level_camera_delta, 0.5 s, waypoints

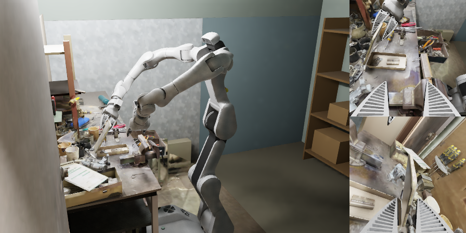R -425 726 1762, -14 44 -89, -76 -62 -18, 37. L -214 670 1572, -25 72 65, 93 0 37, 75. Base. Camera 863, 0 34 94, 100 0 0

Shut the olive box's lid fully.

R532524502505482536501 L500500500500500500501 B500500500
